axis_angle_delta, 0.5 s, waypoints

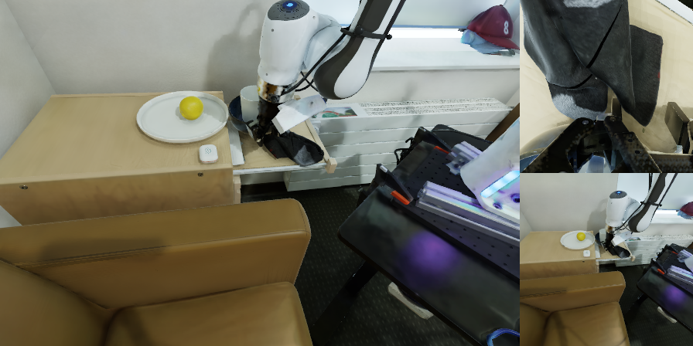R 487 199 35, 16 -11 -98, 14 99 -8, 44. Camera 110 626 487, 47 -51 -72, -69 -72 6

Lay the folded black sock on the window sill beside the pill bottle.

position: 0.2 0.0 -1.6; rotation: 0.54 -0.64 -0.55 0.2; gripper: 0.4
